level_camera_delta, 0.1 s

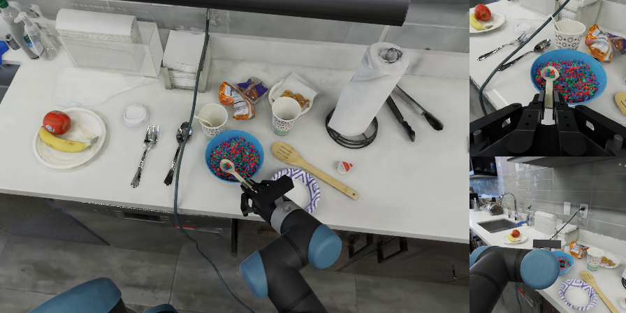R 39 818 338, -48 56 68, 82 0 57, 9. Camera 950, 0 89 46, 100 0 0

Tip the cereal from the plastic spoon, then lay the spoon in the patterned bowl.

R504480506504508503491
